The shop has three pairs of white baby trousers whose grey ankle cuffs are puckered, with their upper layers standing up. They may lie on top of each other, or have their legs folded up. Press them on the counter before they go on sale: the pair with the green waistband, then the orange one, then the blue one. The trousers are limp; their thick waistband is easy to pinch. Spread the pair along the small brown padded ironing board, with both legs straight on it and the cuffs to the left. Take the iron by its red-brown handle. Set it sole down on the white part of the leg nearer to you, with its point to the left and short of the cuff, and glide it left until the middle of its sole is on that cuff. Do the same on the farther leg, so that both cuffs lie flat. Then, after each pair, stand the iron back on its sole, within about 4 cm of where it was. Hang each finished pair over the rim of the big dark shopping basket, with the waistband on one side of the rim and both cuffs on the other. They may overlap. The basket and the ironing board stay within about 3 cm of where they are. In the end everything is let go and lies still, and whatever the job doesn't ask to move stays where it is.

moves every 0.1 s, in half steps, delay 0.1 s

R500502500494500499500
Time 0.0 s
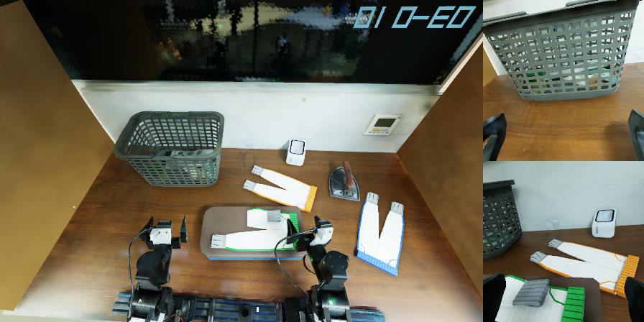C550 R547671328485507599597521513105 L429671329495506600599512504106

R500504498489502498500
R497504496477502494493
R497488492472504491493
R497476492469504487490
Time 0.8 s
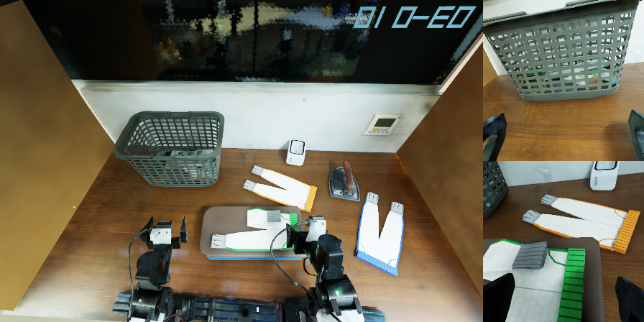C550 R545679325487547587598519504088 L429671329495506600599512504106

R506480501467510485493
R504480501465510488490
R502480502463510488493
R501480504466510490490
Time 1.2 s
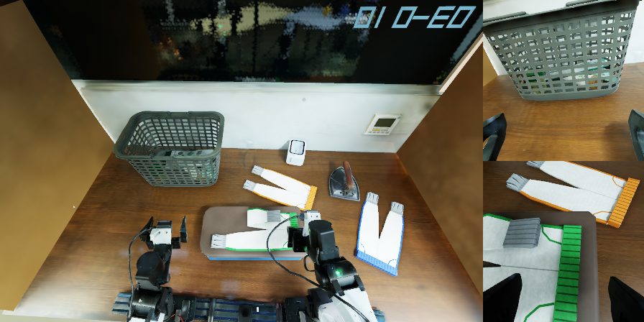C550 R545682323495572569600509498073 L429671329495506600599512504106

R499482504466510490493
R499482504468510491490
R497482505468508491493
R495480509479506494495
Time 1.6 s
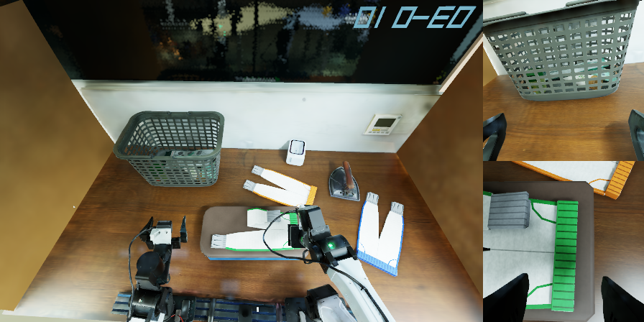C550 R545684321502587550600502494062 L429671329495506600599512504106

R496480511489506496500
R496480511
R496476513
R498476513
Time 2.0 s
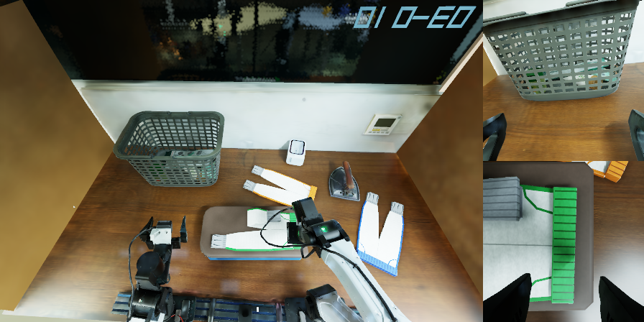C550 R545685321505592539600498492059 L429671329495506600599512504106

R498478511
R498478511
R497484509
R499490504
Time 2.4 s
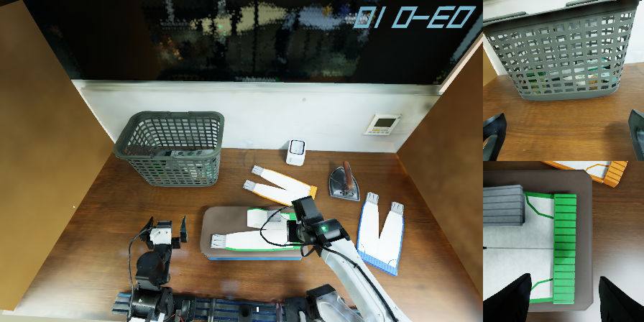C550 R544683322505591541600498491059 L429671329495506600599512504106

R500496502
hold
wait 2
R499518506
R500538512
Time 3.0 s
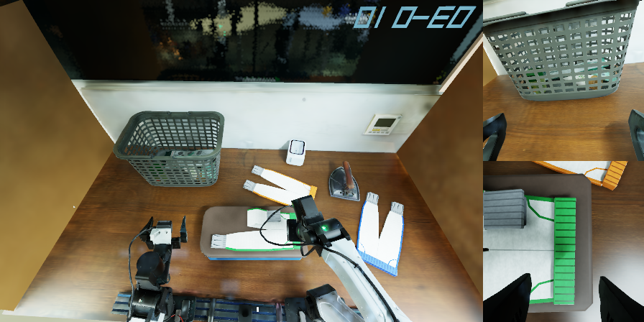C550 R544682323506591542600498491059 L429671329495506600599512504106

R502554512
R506568499491500497500
R507564493489498498500
R507550491491498497500
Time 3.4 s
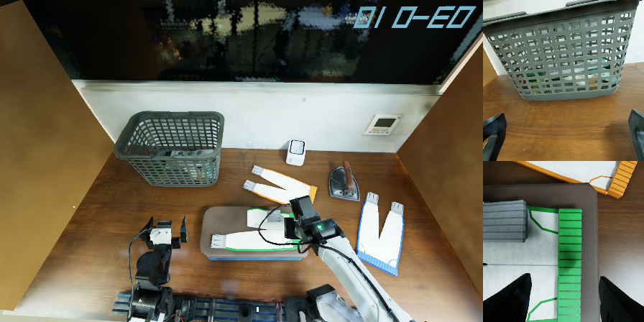C550 R543686327505589544600499491059 L429671329495506600599512504106

R508546490492498499500
R508544490492498499500
R508544490492498499500
R506544489492498499500
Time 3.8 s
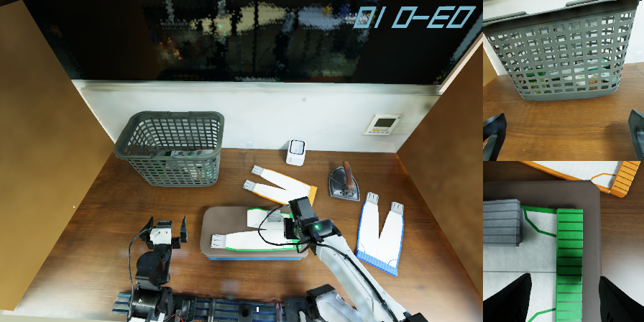C550 R543690328505590544600499491059 L429671329495506600599512504106

R506544489492498499500
R506544489492498499500
R506540487492498499500
R507534484492500499500
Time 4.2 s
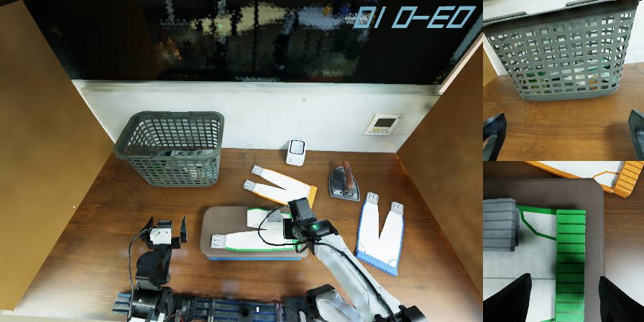C550 R543693329505590544600499491059 L429671329495506600599512504106

R507530484492500499500
R505528485492500501500
R505528485492500501500
R505526485494500501500
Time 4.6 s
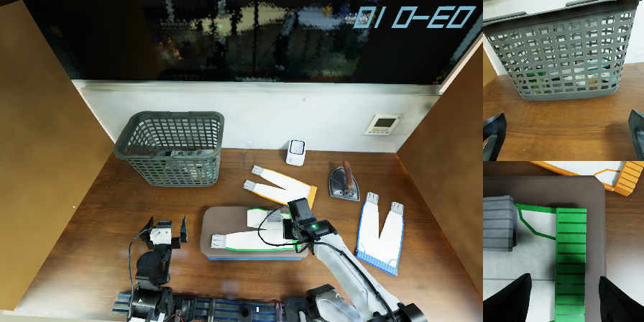C550 R544694329506590544600498491059 L429671329495506600599512504106

R504520487494498501500
R503510493
R501508494
R501508494
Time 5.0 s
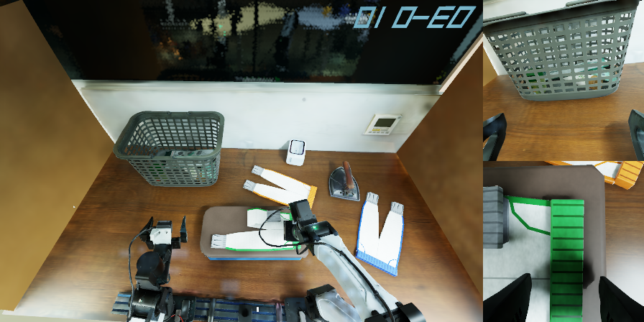C550 R544696328505591542600499490059 L429671329495506600599512504106

R501508494
R501508494
R501508494
R501508494
R501508494
R501506494
R501506494
R501506494
R501506494496500499460
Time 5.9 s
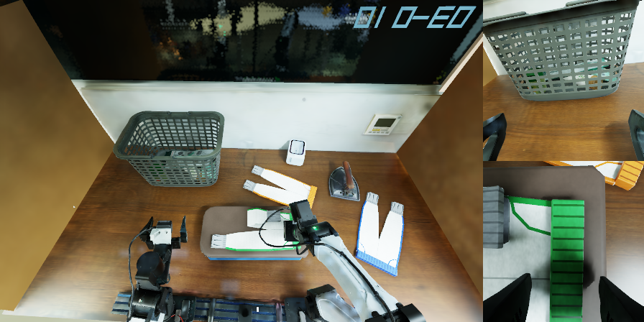C550 R544696328505590543600499491059 L429671329495506600599512504106

R501506494498500498460
R507506495497502494462
R501506496498500498474
R501506496498500498474
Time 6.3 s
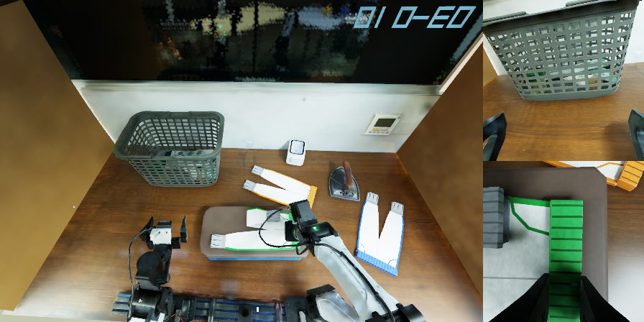C550 R544696328504590543600500491027 L429671329495506600599512504106

R501506496498500498474
R501496496
R501486496
R485460496499500504490
R469436497499500508490
R437410511505500517490
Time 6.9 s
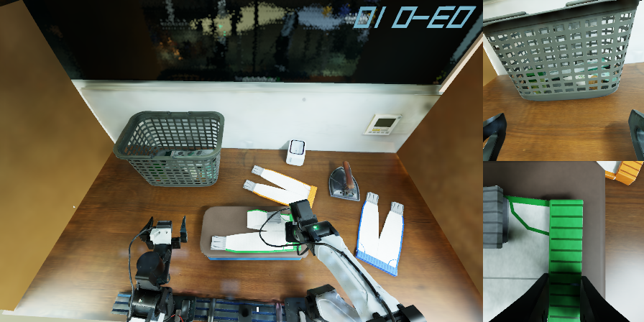C550 R544695325505592539600498491027 L429671329495506600599512504106

R410388530513502528490
R392370545520504535490
R386366544521508541490
R383368539518508544490
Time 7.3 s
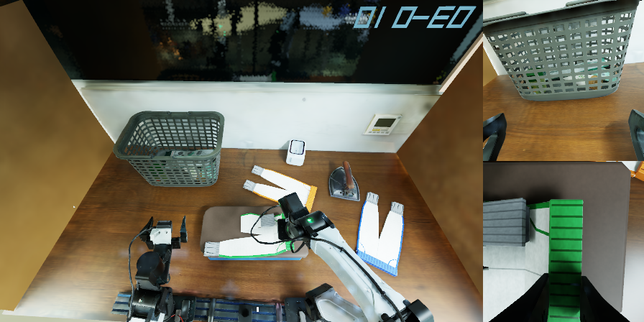C550 R533685324499594535600503494027 L429671329495506600599512504106

R384368532516508544490
R381368531514508544490
R383366526514508546490
R382366524514508546490
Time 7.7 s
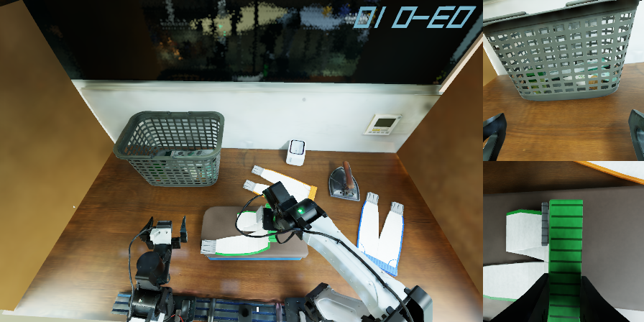C550 R518671327486592537598518494027 L429671329495506600599512504106

R384364520512508547490
R383362518512506545490
R385362516510506545490
R387360516510506547490
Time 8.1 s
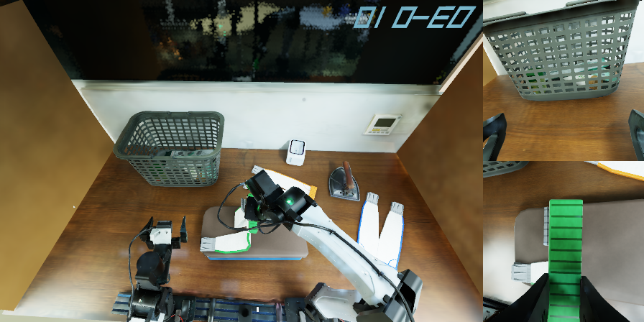C550 R501658330473588539594532493027 L429671329495506600599512504106

R389360513510506547490
R390358509508504547490
R390358507508504547490
R391358505508502547490
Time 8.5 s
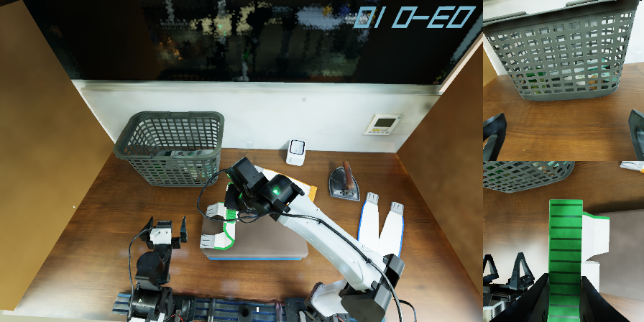C550 R484644333460582541588547493027 L429671329495506600599512504106

R393358502508502545490
R399360501506502546490
R402362499506502546490
R424380497505502540490
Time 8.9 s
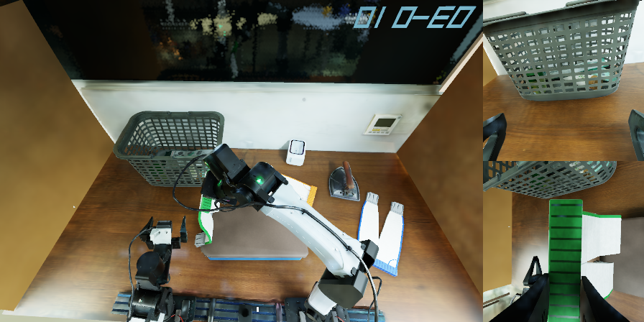C550 R468630335448575542580560493027 L429671329495506600599512504106

R444394491506502534490
R468416489505500528490
R482426489506500523490
R490432490508500521490
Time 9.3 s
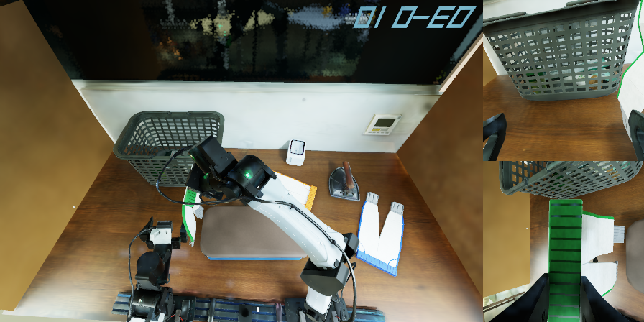C550 R460624336443571542575565491027 L429671329495506600599512504106

R492434489508500521490
R492434489507498519490
R492436489509498519490
R494444489509498517490
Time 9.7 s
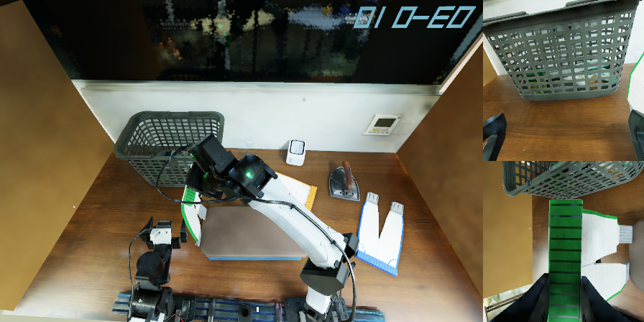C550 R459622335441569542573567492027 L429671329495506600599512504106

R496464490504498511490
R503470493503500508490
R505474495503500508490
R506486497
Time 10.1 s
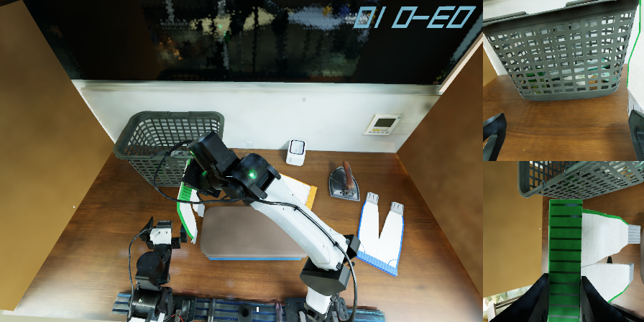C550 R458617335438565543570571493027 L429671329495506600599512504106

R504494497
R504496497
hold
hold
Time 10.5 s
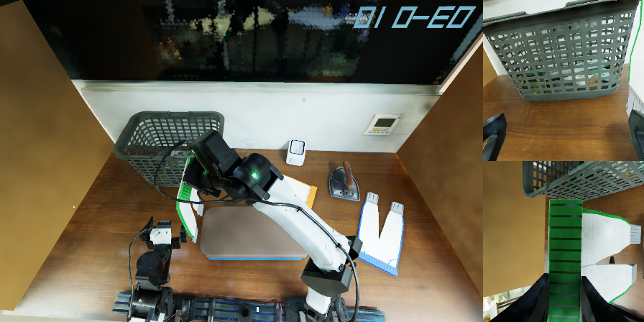C550 R459616334437564544569572494027 L429671329495506600599512504106

R500506500
R500508500
R500508500
R500506502
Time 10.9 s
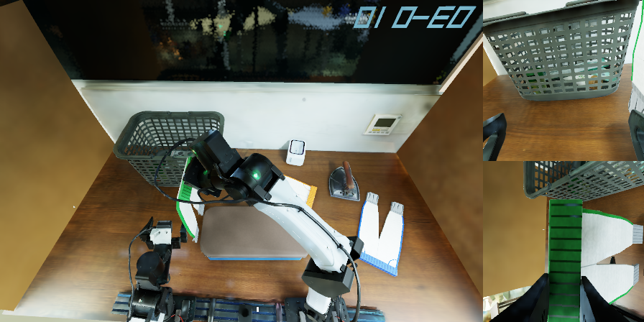C550 R459615334436563544569573494027 L429671329495506600599512504106

R500504502
R500504502
R500504500
R500504500
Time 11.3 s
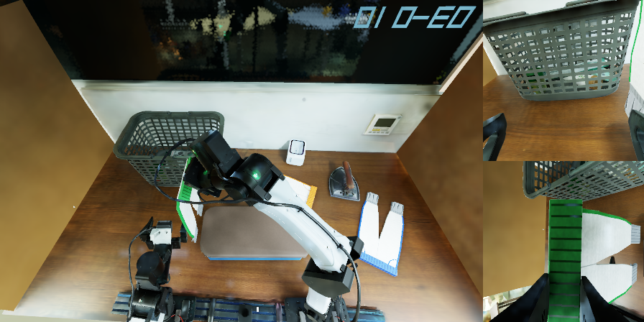C550 R459615334436564544569573494027 L429671329495506600599512504106

R500504502
R500504502
R500504500
R500504500
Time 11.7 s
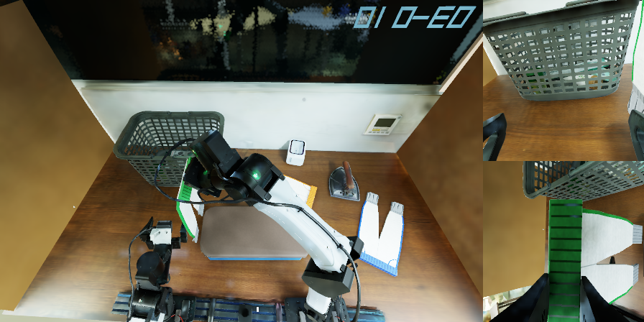C550 R459615334436564544569573494027 L429671329495506600599512504106

R500504500
hold
hold
hold
hold
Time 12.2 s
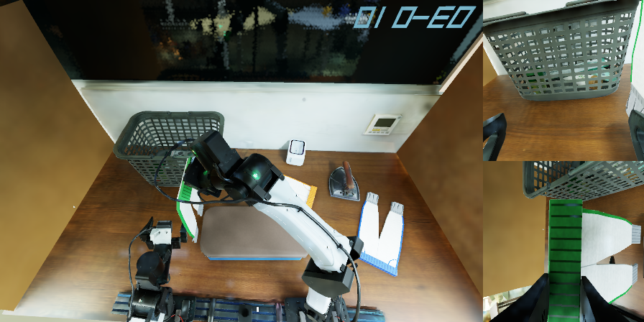C550 R459616334437564544569572494027 L429671329495506600599512504106

hold
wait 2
R506508501
R513514502498498498490
R531524501499496496490
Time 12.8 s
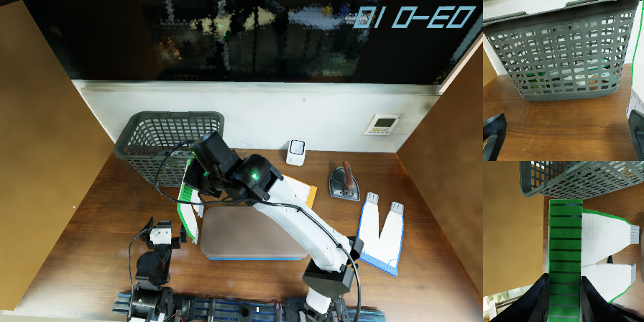C550 R459618334438566543570571493027 L429671329495506600599512504106

R546526498501496494490
R563530501502496489490
R566532505506498489490
R562538507506496487490
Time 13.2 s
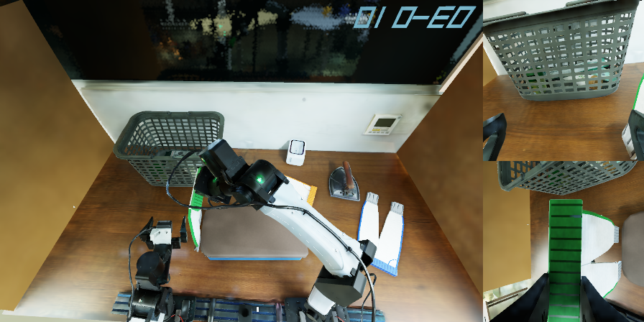C550 R466626333442571540574566491027 L429671329495506600599512504106

R562542506505496483490
R562544507507496483490
R564546505507496483490
R566544507507496483490
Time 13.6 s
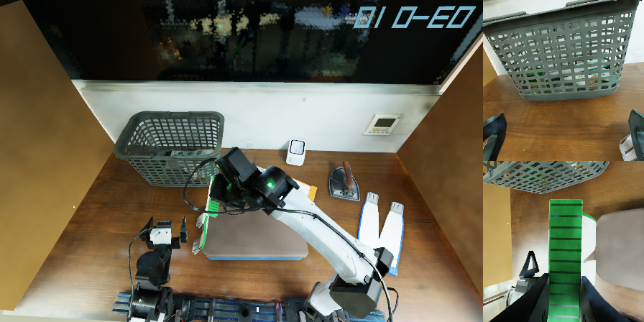C550 R476635332449577538581558491027 L429671329495506600599512504106

R565542509507498483490
R565544509509498480490
R565548509509498480490
R565548511509498480490
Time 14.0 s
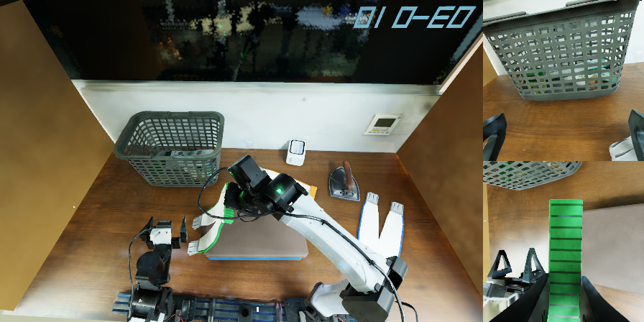C550 R487646331457582537587549492027 L429671329495506600599512504106

R567548513508498478490
R567548513506498479490
R567550515508498478490
R567550515508498478490
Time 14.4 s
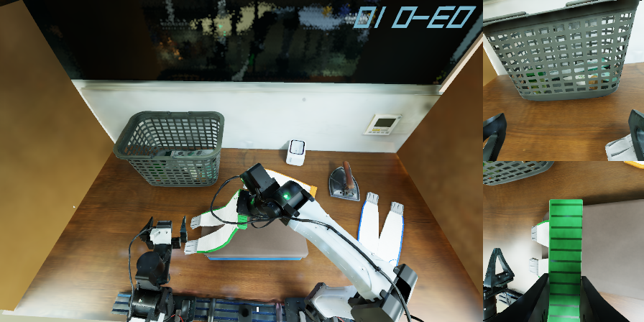C550 R496654330464586537591541492027 L429671329495506600599512504106

R569550512508498476490
R571550512508498476490
R571550512508498476490
R571552512506498475490
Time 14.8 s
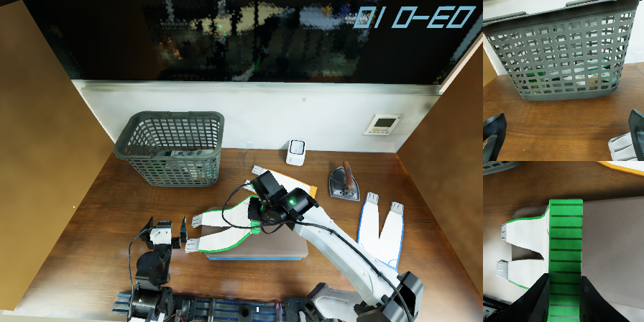C550 R506664330473589537595531493027 L429671329495506600599512504106

R571552512506498475490
R571552512506498475490
R573552512506498475490
R573552512506498475490
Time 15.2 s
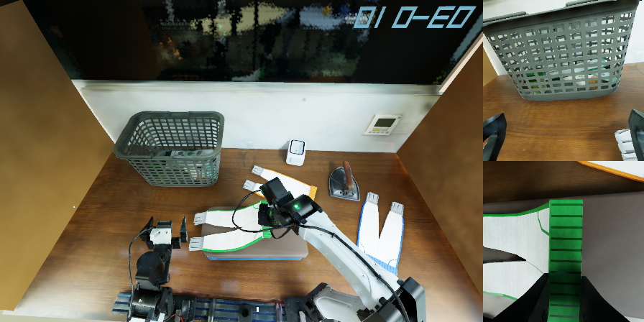C550 R516674330483592536597521493027 L429671329495506600599512504106

R573552510506498475490
R572554508505496473490
R572552508505496473490
R554534507504498479490
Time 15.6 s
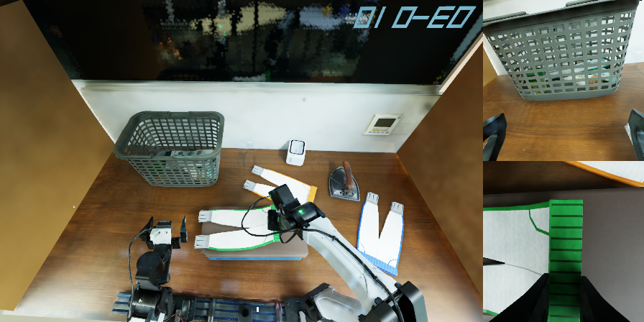C550 R526683330492592537599511494027 L429671329495506600599512504106

R550530508503498481490
R546526508503498483490
R550530506501498484490
R538520506502498487490
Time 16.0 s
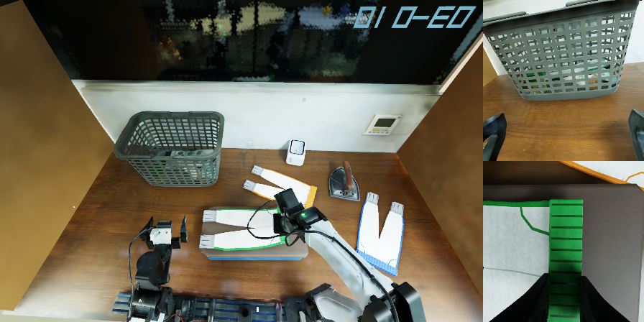C550 R533689330499593538600504494027 L429671329495506600599512504106

R534516506502500489490
R530514507503500491490
R529516505503500493490
R527514505503500493490
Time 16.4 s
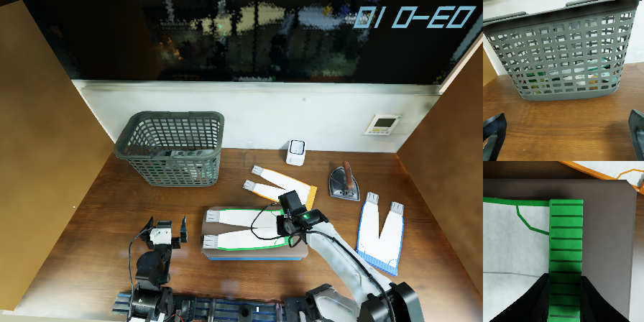C550 R536692331501593538600501495027 L429671329495506600599512504106

R527512503503500493490
R521510504
R521510502
R521512504
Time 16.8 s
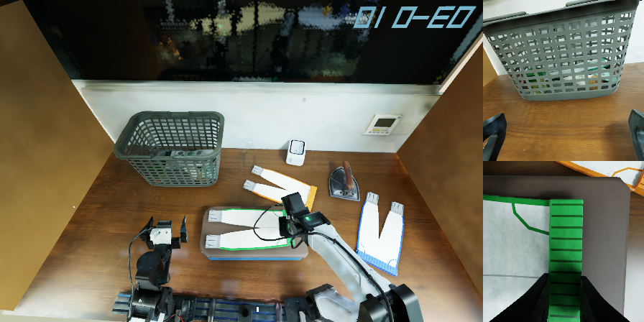C550 R539694331502592538600500495027 L429671329495506600599512504106

R519508503
R515506504
R511502504
R511502504
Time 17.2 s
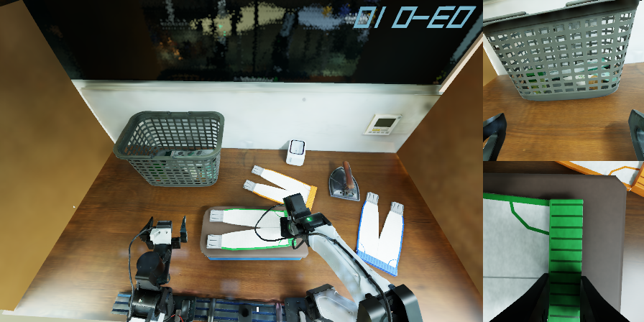C550 R540695331503592539600499495027 L429671329495506600599512504106

R511502502
R509502503
R507502503
R504502501
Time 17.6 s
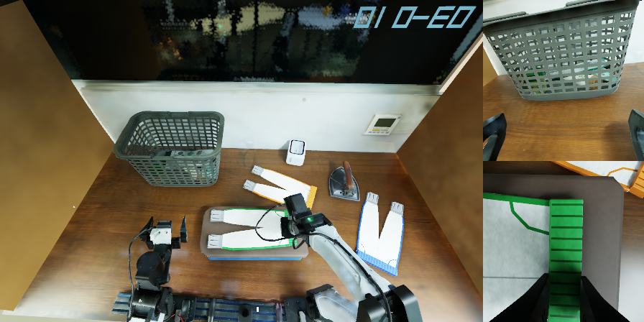C550 R541695331503592539600499495027 L429671329495506600599512504106

R504502501
hold
hold
R502500500498500500518
R502500500498500500518
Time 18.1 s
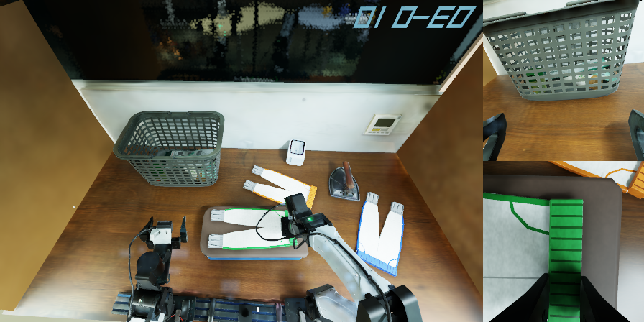C550 R541695331503592539600499495028 L429671329495506600599512504106

R502500500498500500515
hold
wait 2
R498488500500500500505
R498476500500500500505
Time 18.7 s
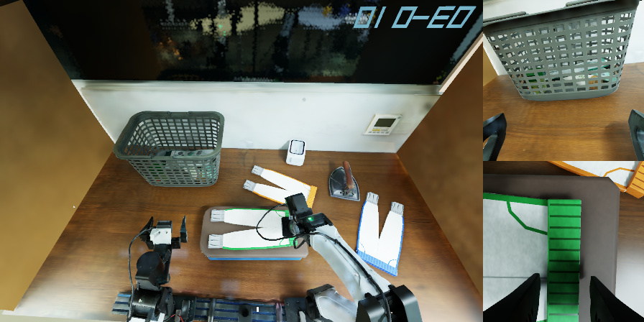C550 R542695331504592538600498495044 L429671329495506600599512504106

R497444507502500502518
R495414515506500501516
R506408534513502504514
R519416541515502504507
